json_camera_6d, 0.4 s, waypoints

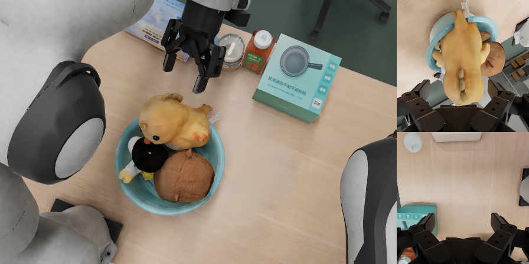R 308 59 694, 0 20 98, -37 91 -19, 85. L -31 -106 823, -31 83 46, 67 53 -52, 85. Camera 1008, 0 -19 -98
{"right": {"position": [0.308, 0.059, 0.694], "rotation": [0.929, 0.363, -0.070, -0.370, 0.910, -0.185], "gripper": 0.085}, "left": {"position": [-0.031, -0.106, 0.823], "rotation": [0.676, -0.150, 0.721, 0.669, 0.535, -0.516], "gripper": 0.085}}

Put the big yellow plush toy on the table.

{"right": {"position": [0.308, 0.059, 0.694], "rotation": [0.929, 0.363, -0.070, -0.370, 0.910, -0.186], "gripper": 0.085}, "left": {"position": [-0.025, -0.095, 0.831], "rotation": [0.631, -0.146, 0.762, 0.718, 0.482, -0.503], "gripper": 0.085}}
